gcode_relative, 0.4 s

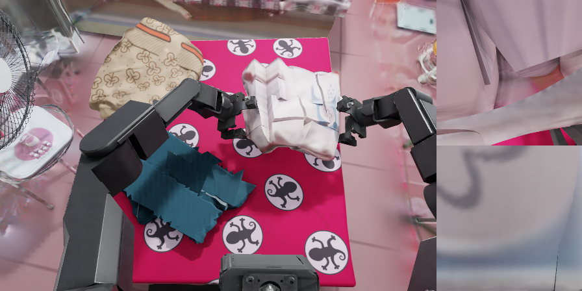R 549 -285 98, 17 64 -75, 99 -11 13, 94. L 545 -24 108, 2 -70 -71, -99 7 -10, 87. Camera 85 44 849, 46 2 -89, 3 -100 -1

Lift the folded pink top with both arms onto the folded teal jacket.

T1 G91 G1 X-30.1 Y41.5 Z35.1 A-0.4 B-0.1 C-3.3 S94.5
T2 G91 G1 X-14.0 Y43.1 Z32.2 A0.1 B0.0 C-3.2 S88.2
